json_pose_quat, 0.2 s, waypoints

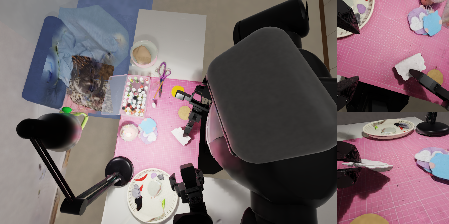R 142 15 48, 28 72 -63, -22 -60 -77, 9. L 144 185 127, 11 -33 -94, -95 -31 0, 84. Camera 225 61 882, 2 -19 -98, -100 -8 0
{"right": {"position": [0.142, 0.015, 0.048], "rotation": [0.420, -0.890, 0.159, -0.080], "gripper": 0.009}, "left": {"position": [0.144, 0.185, 0.127], "rotation": [0.103, 0.797, -0.577, 0.142], "gripper": 0.084}}

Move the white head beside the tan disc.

{"right": {"position": [0.138, 0.009, 0.042], "rotation": [0.415, -0.892, 0.162, -0.082], "gripper": 0.000}, "left": {"rotation": [0.107, 0.797, -0.577, 0.143], "gripper": 0.085}}
